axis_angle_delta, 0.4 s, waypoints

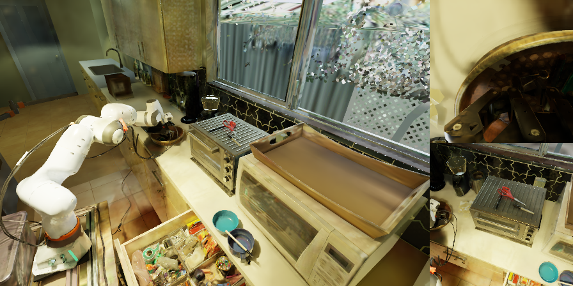R 621 539 29, 25 11 -96, -69 72 -10, 26. Camera 301 -810 822, 40 76 -52, 89 -46 0

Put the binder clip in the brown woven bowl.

position: 0.5 0.3 -0.1; rotation: 0.60 -0.80 0.01 1.1; gripper: 4.1
